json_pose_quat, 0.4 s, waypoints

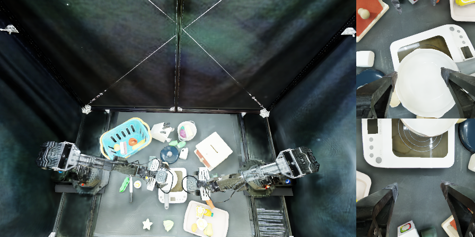R -39 -100 88, 12 49 -86, 98 6 17, 62. L -10 39 97, -2 -72 -70, -97 18 -15, 65. Camera -173 6 1137, 44 -2 -90, 1 -100 3
{"right": {"position": [-0.039, -0.100, 0.088], "rotation": [0.124, -0.645, -0.718, -0.232], "gripper": 0.062}, "left": {"position": [-0.010, 0.039, 0.097], "rotation": [0.250, 0.565, -0.727, 0.300], "gripper": 0.065}}

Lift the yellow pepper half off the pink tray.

{"right": {"position": [-0.076, -0.105, 0.086], "rotation": [0.041, -0.468, -0.863, -0.187], "gripper": 0.060}}
